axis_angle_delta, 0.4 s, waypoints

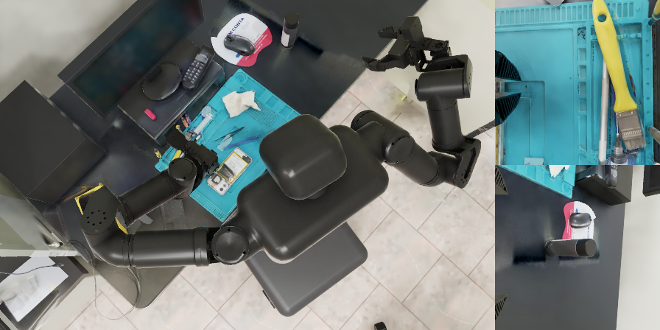R 259 -440 248, 74 32 -59, 38 -93 -2, 94. L 261 162 31, 0 0 -100, 28 -96 0, 12. Camera -36 206 1445, 16 -12 -98, -57 -82 0

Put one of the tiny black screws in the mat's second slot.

left position: 0.2 0.4 -0.1; rotation: -0.01 0.00 -1.00 23.5; gripper: 1.3
